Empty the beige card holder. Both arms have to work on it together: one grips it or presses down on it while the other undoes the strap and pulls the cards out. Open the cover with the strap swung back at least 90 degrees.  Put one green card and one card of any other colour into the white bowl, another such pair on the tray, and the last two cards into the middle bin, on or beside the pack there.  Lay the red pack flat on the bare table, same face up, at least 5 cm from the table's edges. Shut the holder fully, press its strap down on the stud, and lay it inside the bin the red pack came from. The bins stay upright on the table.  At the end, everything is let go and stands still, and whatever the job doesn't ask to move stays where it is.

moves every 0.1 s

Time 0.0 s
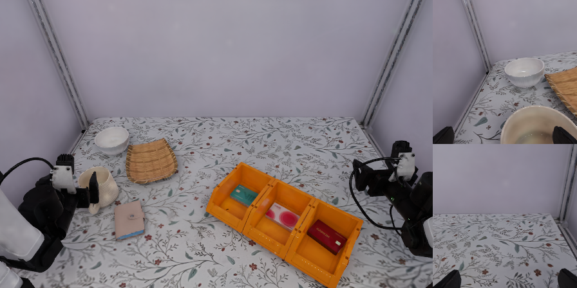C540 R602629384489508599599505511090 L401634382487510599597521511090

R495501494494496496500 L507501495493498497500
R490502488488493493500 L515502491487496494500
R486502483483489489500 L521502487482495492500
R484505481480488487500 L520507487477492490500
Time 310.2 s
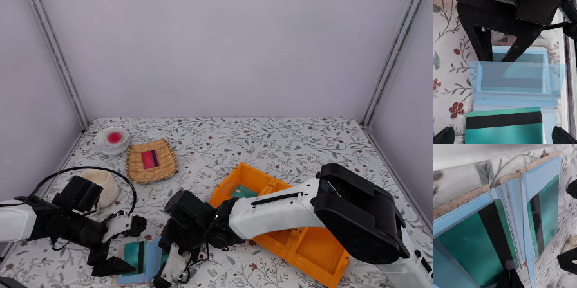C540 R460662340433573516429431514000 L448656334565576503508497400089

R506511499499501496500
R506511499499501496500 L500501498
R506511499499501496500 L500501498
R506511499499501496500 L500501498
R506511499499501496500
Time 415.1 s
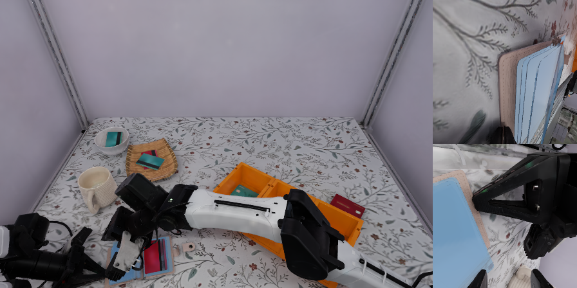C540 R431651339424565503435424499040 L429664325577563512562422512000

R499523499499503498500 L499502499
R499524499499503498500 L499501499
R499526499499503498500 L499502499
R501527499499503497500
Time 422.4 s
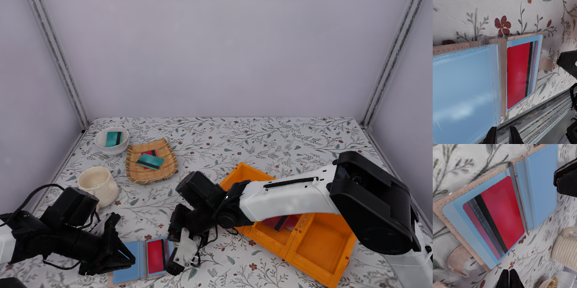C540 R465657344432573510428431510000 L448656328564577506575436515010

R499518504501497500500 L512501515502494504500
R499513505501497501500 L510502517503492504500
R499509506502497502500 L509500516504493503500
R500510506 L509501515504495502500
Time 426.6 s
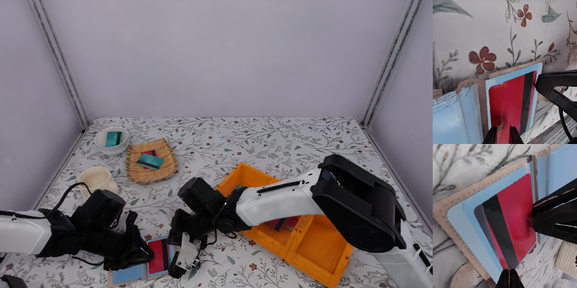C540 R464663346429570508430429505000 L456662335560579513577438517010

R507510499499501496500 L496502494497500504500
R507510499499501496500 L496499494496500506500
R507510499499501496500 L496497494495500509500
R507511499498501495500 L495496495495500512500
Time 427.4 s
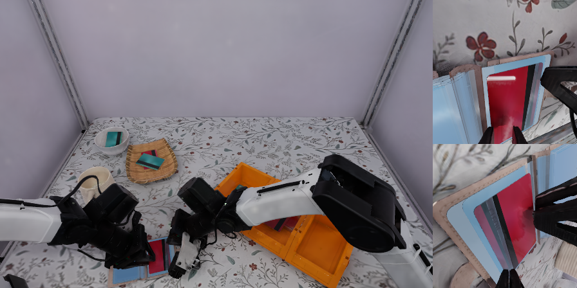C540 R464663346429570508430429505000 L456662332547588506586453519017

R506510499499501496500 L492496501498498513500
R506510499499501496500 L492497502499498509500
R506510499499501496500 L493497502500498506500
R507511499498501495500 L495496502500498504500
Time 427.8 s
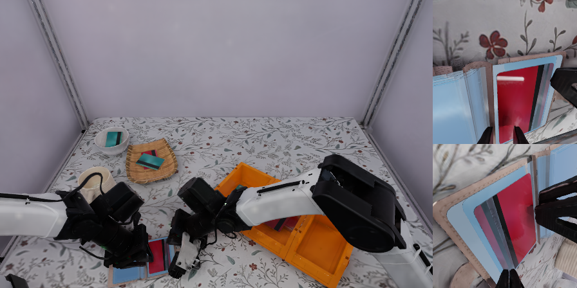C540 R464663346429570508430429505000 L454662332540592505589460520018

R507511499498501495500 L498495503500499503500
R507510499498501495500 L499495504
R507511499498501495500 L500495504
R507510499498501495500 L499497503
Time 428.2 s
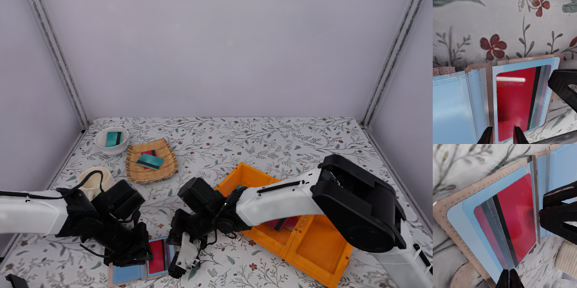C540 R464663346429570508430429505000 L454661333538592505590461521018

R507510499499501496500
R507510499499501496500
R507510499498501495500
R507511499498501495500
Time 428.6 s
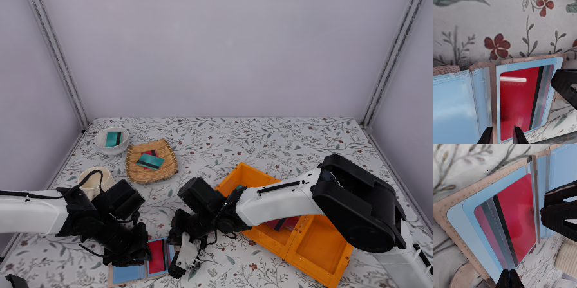C540 R464663346429570508430429505000 L454661332537593505590463521018

R507511499498501495500
R507510499499501495500
R507510499498501495500
R507510499498501495500
R507510499499501496500
R506510499499501496500
R507510499499501496500
R507511499498501495500
R507511499498501495500 L503501500
R507510499498501495500 L504502501
R507510499498501495500 L506504501
R507510499498501495500 L506504502
R507510499499501496500 L506503502
R506510499499501496500 L504501503
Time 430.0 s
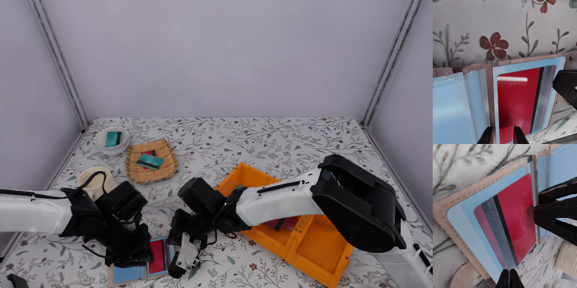C540 R464663346429570508430429505000 L455662332537593504591463520018

R506510499499501496500 L503500503
R507511499498501495500 L502500503
R507511499498501495500 L502500503
R507511499498501495500 L502500502
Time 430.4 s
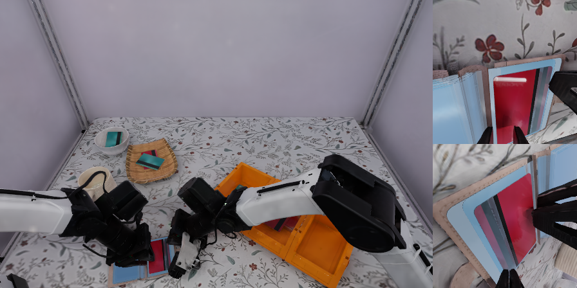C540 R464663346429570508430429505000 L455662333538592505590462520018

R507510499498501495500
R507510499498501495500
R507510499498501495500
R507510499499501496500
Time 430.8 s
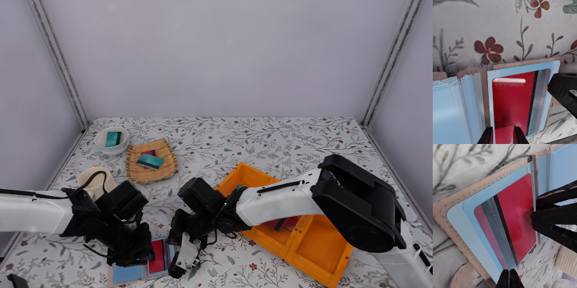C540 R464663346429570508430429505000 L456662333538592505590462521018

R506510499499501496500
R506510499499501496500 L500501500
R507511499498501495500 L500503500
R507511499498501495500 L500504500
R507510499498501495500 L500504500
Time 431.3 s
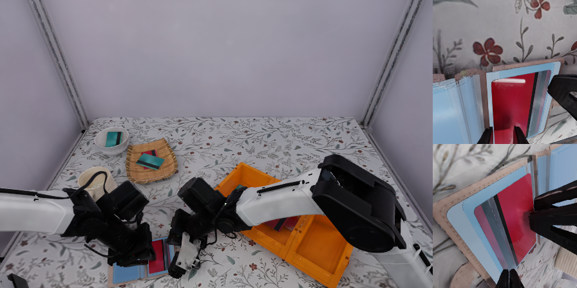C540 R464663346429570508430429505000 L456663333538592505590462521018

R507510499498501495500 L499504499
R507510499498501495500 L499503499
R507510499499501496500 L499503499
R506510499499501496500 L499502499
R507510499499501496500 L499502499
R507511499498501495500 L499502499
R507511499498501495500 L499502498
R507511499498501495500 L499502499
R507510499498501495500 L499502499
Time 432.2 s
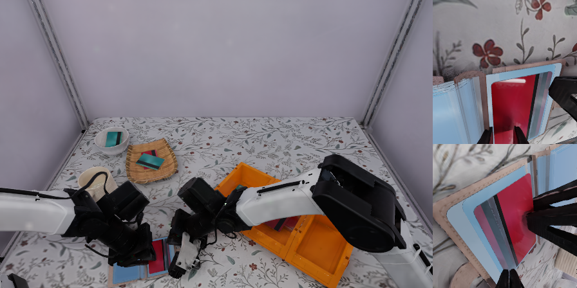C540 R464663346429570508430429505000 L456663333538592505590462521018

R507510499498501495500 L499502499
R507510499498501495500 L499502499
R506510499499501496500 L499501499
R506510499499501496500
R506510499499501496500 L500501499
R507511499498501495500 L501500499
R507511499498501495500 L502500500
R507511499498501495500
R507511499498501495500
R507510499498501495500 L502500500
R507510499498501495500 L501499500
R507510499498501495500
R506510499499501496500
R506510499499501496500 L502498500
R506510499499501496500 L501498500
R507511499498501495500 L501497500
R507511499498501495500 L501497500
R507511499498501495500 L502496500
R507511499498501495500 L501495500
R507510499498501495500 L501495500
R507510499498501495500 L501495500
R507510499498501495500 L501495500
R506510499499501496500 L501495500
R506510499499501496500 L501495500
R507510499499501496500 L502496500
R507511499498501495500 L501496500
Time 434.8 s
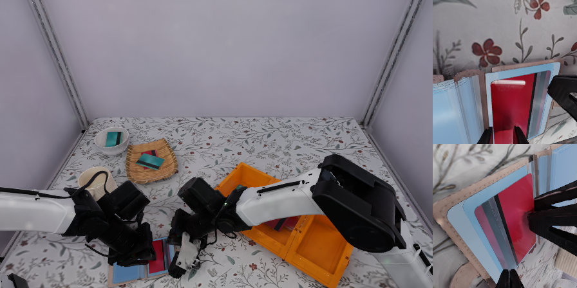C540 R464663346429570508430429505000 L456663333537593505590462521018

R507511498498501495500 L501497500
R507510498498501495500 L501498500
R507510499498501495500
R507510498498501495500
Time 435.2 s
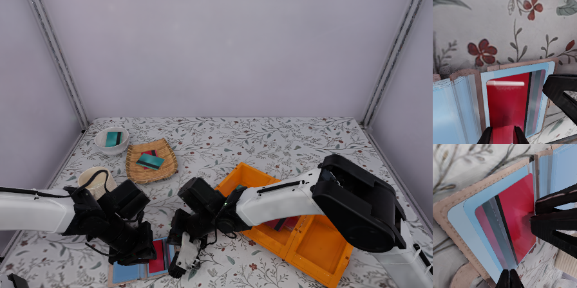C540 R464663346429570508430429505000 L456662334538592505590462521018

R507510499498501495500
R506510499499501496500
R506510499499501496500 L499501499499499505500
R507510499498501495500 L499502499498500509500
R507511498498501495500 L499502500497500513505
R507511498498501495500 L496506500496499517505
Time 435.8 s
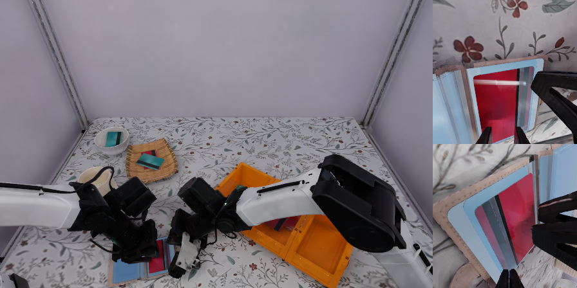C540 R464663346429570508430429505000 L459660334534594504592466520021

R507510499498501495500 L491509499495498519505
R507510499498501495500 L489510497495498521500
R507510499498501495500 L488509497496498516500
R506510499499501496500 L487508497498499512500
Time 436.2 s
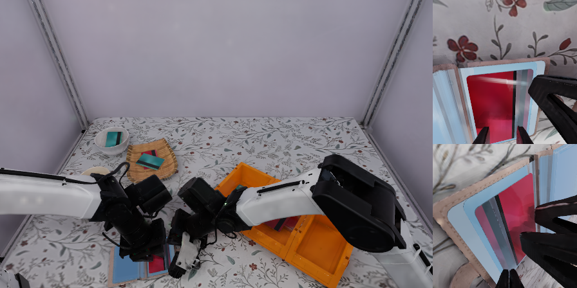C540 R464663346429570508430429505000 L460661334522597501595478521024

R506510499499501496500 L487507497499499508500
R506510499499501495500 L488507498499499507500
R507511498498501495500 L491506499499499505500
R507511499498501495500 L492506500499499505500
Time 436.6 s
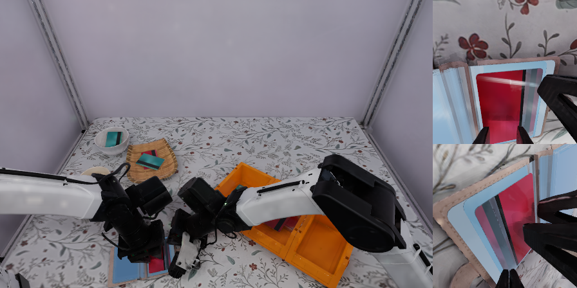C540 R464663346429570508430429505000 L458661333519598501596481521024

R507510499498501495500 L493505499499499504500
R507510499498501495500 L495504499500500503500
R507510499498501495500 L498502500
R506510499499501496500
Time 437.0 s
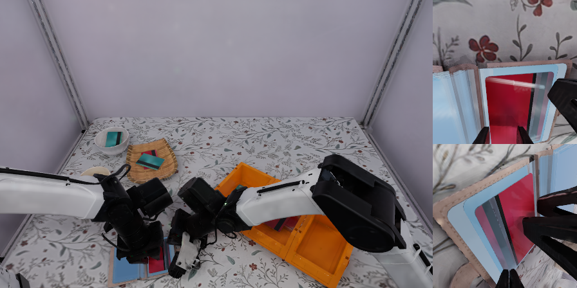C540 R464663346429570508430429505000 L457662333516599501596484521024

R506510499499501496500
R506510499498501495500
R507510499498501495500
R507511498498501495500 L500502500
R506510499499501496500 L500503500
R506510499499501495500 L500504499
R507510499498501495500 L500504499
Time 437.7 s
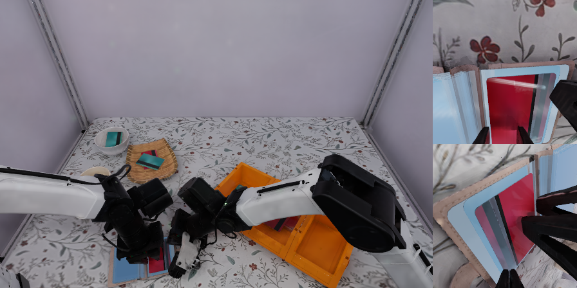C540 R464663346429570508430429505000 L457663333515599500596485521024

R507510499498501495500 L499504499
R507510499498501495500 L498505499
R506510499499501496500 L499505499
R506510499499501496500 L500504499
R506510499499501496500 L500503500
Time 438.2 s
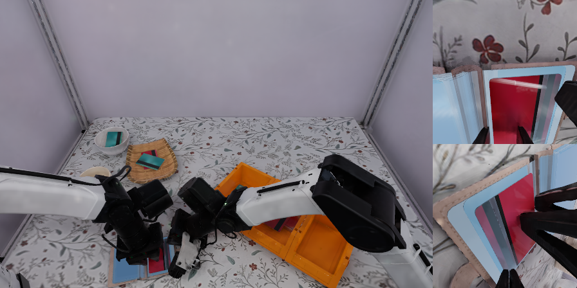C540 R464663346429570508430429505000 L456663333515599500597486522024

R507511498498501495500 L500503500
R507511498498501495500 L500502500
R507511498498501495500 L501502499
R507511498498501495500
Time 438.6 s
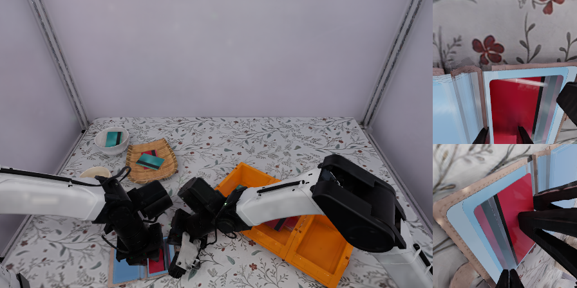C540 R464663346429570508430428505000 L456664333515599500597485522024

R507510499498501495500
R507511499498501495500
R507510499498501495500
R507510499498501495500 L501500500
R507510499498501495500 L502500501
R506510499499501496500 L503500501
R506510499499501496500 L504499501
R506510499499501495500 L505499501
R507510498498501495500 L506499502
R507511498498501495500 L506499502
R507510499498501495500 L505499502
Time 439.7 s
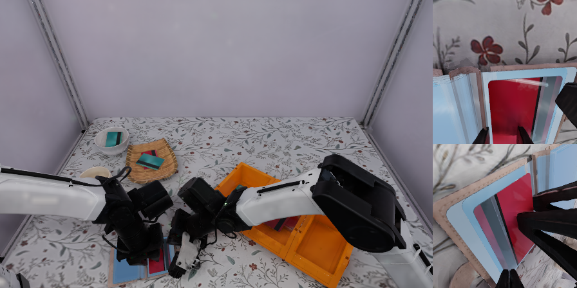C540 R464663346429570508430428505000 L457664333515599500597485521024

R507510499498501495500 L505499502
R507510499498501495500 L505499502
R506510499499501496500 L505499502
R506510499499501496500 L506499502
R506510499498501495500 L505499502
R507511498498501495500 L505499502
R507510498498501495500 L505499502
R507510499499501495500 L505499502
R507510499498501495500 L506499502
R507510499498501495500 L506498502
R507510499498501495500 L506498502
R506510499499501496500 L506498502
R506509499499501496500 L506498502
R507510499498501495500 L506498503
R507511498498501495500 L505499502
R507511498498501495500 L505498502
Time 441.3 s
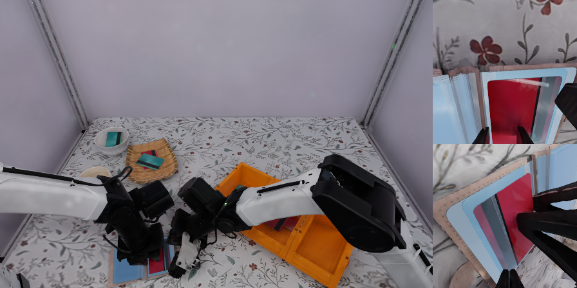C540 R464663346429570508430428505000 L457664333514599500597486522024

R507510499498501495500 L505499503
R507510499498501495500 L505498503
R507510498498501495500 L505498503
R506510499499501496500 L505498503
R506510499499501496500 L505498503
R506510499498501495500 L505498503
R507511498498501495500 L505498503
R507510498498501495500 L505498503
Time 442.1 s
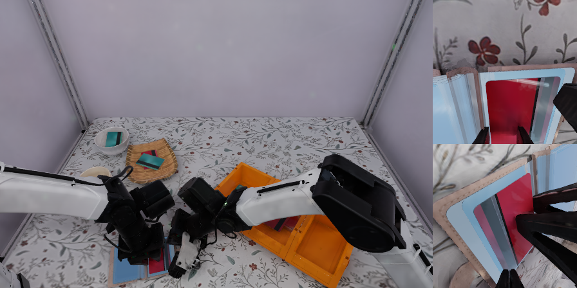C540 R464663346429570508430428505000 L457664333514599500597486522024

R507510499498501495500 L504498502
R507510499498501495500 L504498502
R507510499498501495500 L504498502
R506510499499501496500 L504498502
R506510499499501496500 L503498502
R506510499498501495500 L503498502
R507511498498501495500 L503498502
R507511498498501495500 L503498502
R506510499499501495500 L503498502
R507510499498501495500 L503498502
R507510499498501495500 L503498502
R507510499498501495500 L503499502
R506510499499501496500 L503499502
R506510499499501496500 L503499502
R506510499499501495500 L503499502
R507511498498501495500 L503499502
R507510498498501495500 L503499501
R507510498498501495500 L503499501
R507510499498501495500 L503499501
R507510499498501495500 L503499501
R506510499499501495500 L503499501
R506510499499501496500 L503499501
R506510499499501496500 L503499501
R507510499498501495500 L502499501
R507511498498501495500 L502499501
R507511498498501495500 L502498501
R507510499498501495500 L502497501500500498500
R507510498498501495500 L502497501501500497500
R507510499498501495500 L502496501501500495500
R506510499499501495500 L502496501502500493500
R506510499499501496500 L502495501502500492500
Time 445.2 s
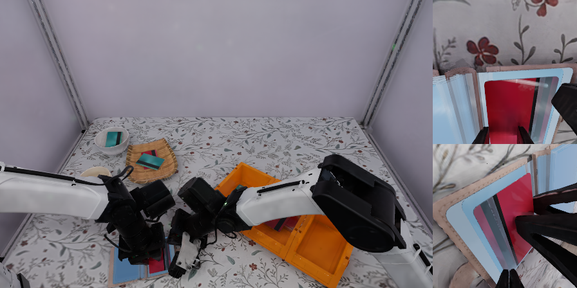C540 R464663346429570508430428505000 L457664333515599501596485522025

R506510499499501496500 L502495500502500490500
R506510498498501495500 L503495500502500490500
R507511498498501495500 L502496499501500489500
R507511497498501495500 L501496499501500489500
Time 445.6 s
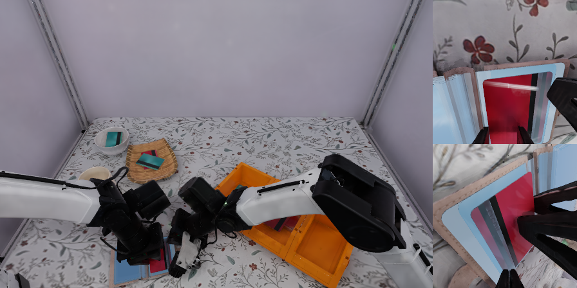C540 R464663346429570508430428505000 L458663333521598503595479521025

R506510497498501495500 L501496500500500491500
R506510497498501495500 L501496500500501493500
R507510497498501495500 L501497499499501495500
R506510497498501495500 L500497500500501495500
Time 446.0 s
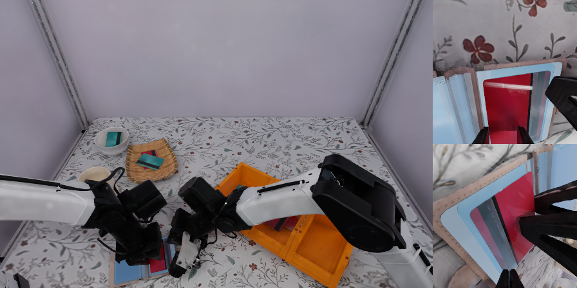C540 R464663346429570508430428505000 L458663333524597504594476522025

R506510497498501496500 L500497500500501495500
R506510497498501496500 L500498499500501496500
R506510497498501495500 L500498499
R507511497498501495500
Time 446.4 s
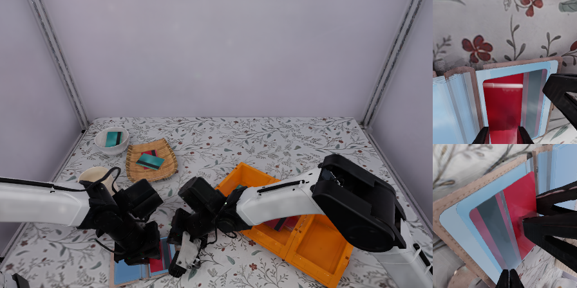C540 R464663346429570509430428505000 L458662333528596504594472522025

R507511497498501495500
R506510497498501495500
R507511497498501495500 L500500499500500497500
R507511497498501495500 L500500499501500493500
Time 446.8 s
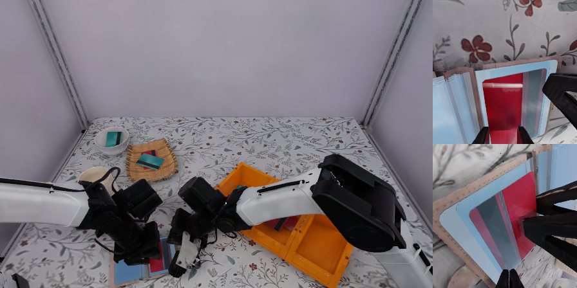C540 R464663346429570509430428505000 L458662333529596504593471521025

R506510497498501495500 L500499499502500490500
R506510497498501495500 L500499499502500490500
R507511497498501495500 L500499499502500490500
R506510497498501495500 L499499499502500490500
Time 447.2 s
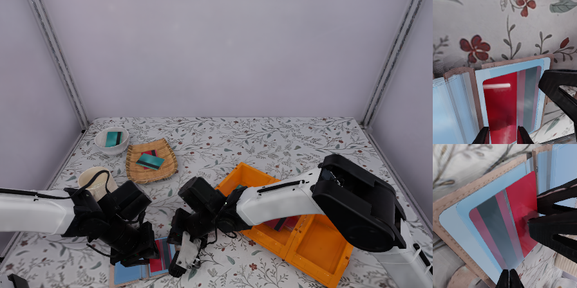C540 R464663346429570509430428505000 L458661333540591507589460521025

R506510497498501495500 L499500499502500490500
R506510497498501495500 L499500499502501490500
R506510497498501495500 L499501499501501490500
R506510497498501495500 L499501499501501490500
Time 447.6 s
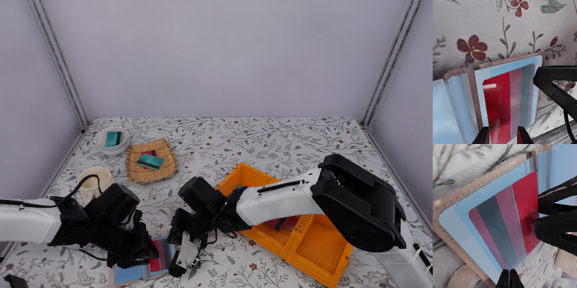C540 R464663346429570509430428505000 L457661333551586509583448519025

R506510497498501495500 L499501499501500490500
R506510497498501495500 L499501499502500490500
R506510497498501495500 L499501499502500490500
R506510497498501495500 L499501499502500490500
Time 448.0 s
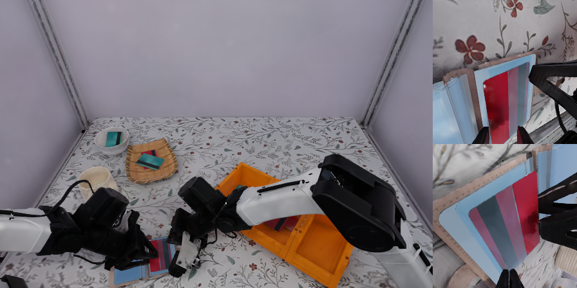C540 R464663346429570509430428505000 L457660333561579511577438518025

R506510497498501495500 L500501499501500494500
R506510497498501495500 L500501499500500497500
R506510497498501495500
R506510497498501495500 L500502499
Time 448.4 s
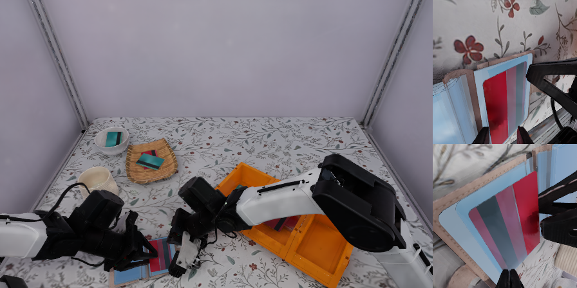C540 R464663346429570509430428505000 L457660333564576512574435517025

R506510497498501495500 L500502499
R506510497498501495500 L500502499
R506510497498501495500 L500502499
R506510497498501495500
R506510497498501495500 L500501499499500498500
R506510497498501495500 L500501499500499495500
R506510497498501495500 L499500499501499493500
R506510497498501495500 L499499499501498493500
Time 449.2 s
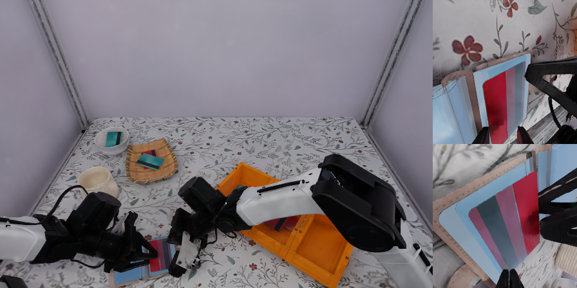C540 R464663346429570509430428505000 L457660333568572513571431516025

R506510497498501495500 L499498499501498493500
R506510497498501495500 L498498499501497493500
R506510497498501495500 L498499499500498493500
R506510497498501495500 L498499499500498492500
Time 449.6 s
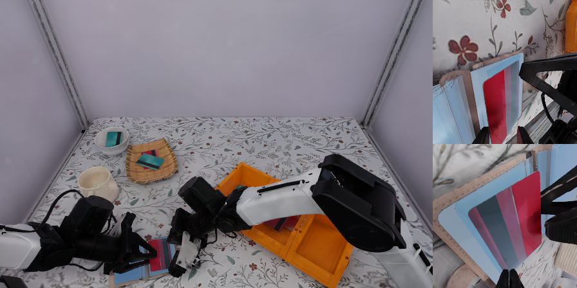C540 R464663346429570509430428505000 L457660333573566516564425515025

R506510497498501495500 L498500499500498493500
R506510497498501495500 L498500499500498493500
R506510496498501495500 L498501499500498493500
R506510496498501495500 L498501499500498493500
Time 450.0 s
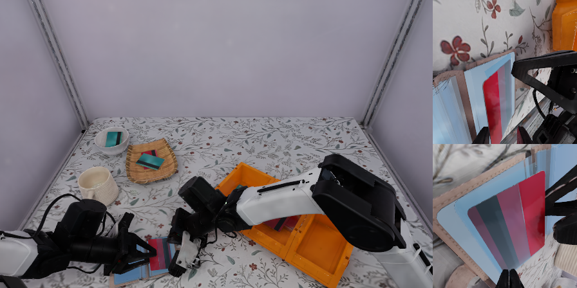C540 R464663347429570509431428505000 L458658333579558517557419513025

R506510496498501495500 L497503499499498496500
R506511496498501495500 L497504499498498499500
R506511496498501495500 L497505499497498501500
R506511496498501495500 L496507498496498502500
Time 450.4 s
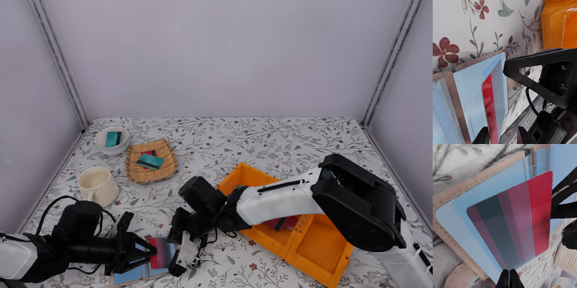C540 R464662347429569509431428505000 L458657334582554518552416511025

R506511495498501495500 L495509498495498503500
R506511495498500495500 L494510498495498504500
R506511495498500495500 L494510497496498504500
R506511495498500495500 L495509497496498504500
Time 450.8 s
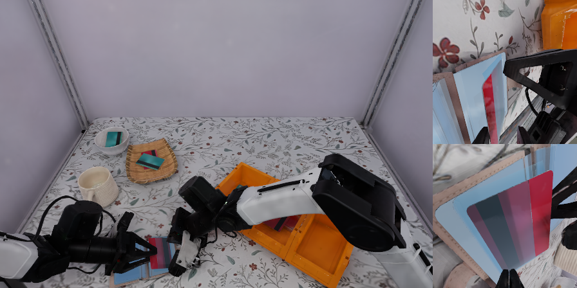C540 R464662347429569509431428505000 L458657334583553518552415512025

R506511495498501495500 L495509497497498504500
R506511495498501495500 L495508497497498504500
R506511495498501495500 L496507498498499503500
R506511495498500495500 L497506498498499503500
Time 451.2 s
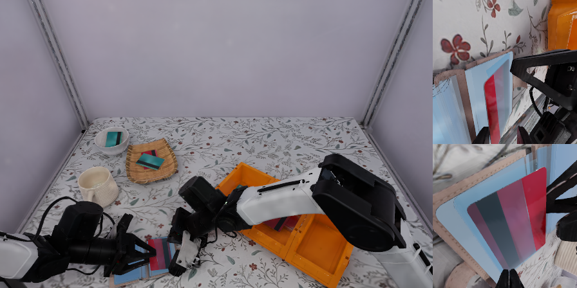C540 R464663347429570509431428505000 L457658333581556517554417515025

R506511494498500495500 L498503499
R506511494498500495500 L498502500
R506510495498500495500
R506510495498500495500
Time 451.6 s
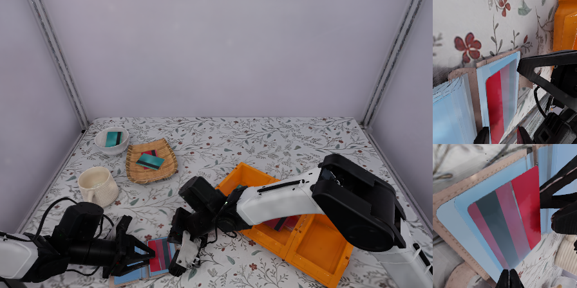C540 R464663347429570509431428505000 L457660333580557517555418516025

R506510495498500495500 L501498501
R505510494498500495500 L501498501
R506510494498500495500 L501498501
R506510495498500495500 L501498501
R505510494498500495500 L501498501
R505510494498500495500 L501498501
R506510495498500495500 L501499501
R506510495498500495500 L501499501
R506510495498500495500 L501498501
R506510495498500495500 L502500501
R506510494498500495500 L503500501
R505510494498500495500 L504501502
R506510495498500495500 L504502502
